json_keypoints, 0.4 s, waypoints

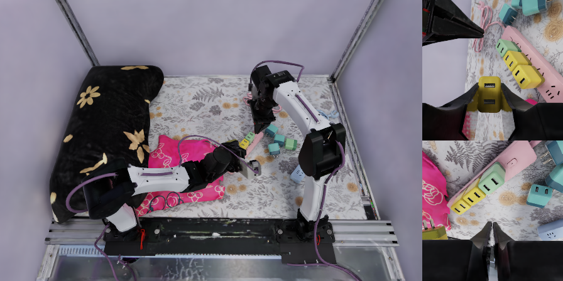R 344 -146 148, 12 16 -98, 18 -97 -14, 3. L 267 -70 154, 65 -67 -34, -55 -10 -83, 26. Camera -181 3 952, 51 2 -86, 1 -100 -2
{"right": {"points": [330.0, -165.2, 266.0, 342.1, -134.5, 150.1, 346.2, -157.2, 146.8]}, "left": {"points": [189.0, 11.1, 194.9, 254.8, -72.2, 134.3, 280.1, -67.4, 172.9]}}

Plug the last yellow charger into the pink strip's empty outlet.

{"right": {"points": [382.7, -175.0, 185.0, 411.3, -159.1, 69.1, 414.9, -178.8, 69.0]}, "left": {"points": [163.4, 11.3, 187.5, 236.0, -66.6, 131.3, 250.9, -54.9, 137.8]}}
